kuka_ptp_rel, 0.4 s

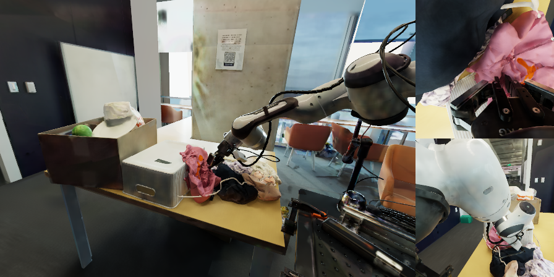R joints -57 80 47 -77 -16 155 -24, 755 -220 102, 49 39 -78, 3 89 46, 17. Camera 379 427 503, 48 -82 -31, -85 -52 5

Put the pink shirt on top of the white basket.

PTP_REL {A1 -3.23, A2 -7.56, A3 1.41, A4 -7.28, A5 1.05, A6 -0.35, A7 2.42}
GRIP(0.0)
